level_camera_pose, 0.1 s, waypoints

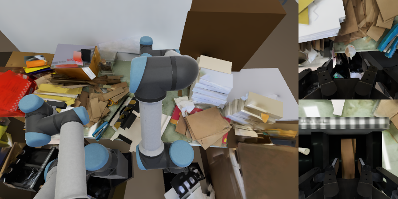R -30 922 678, -6 98 -20, -96 0 29, 41. L -451 825 272, 0 100 0, 99 0 -12, 62. Camera 962, 1 88 47, 100 -1 0
R492731419494598480404500529041 L387706318500600500599500488062

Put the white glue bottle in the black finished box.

R493721419494598480404500529042 L389709318500600499599500489062
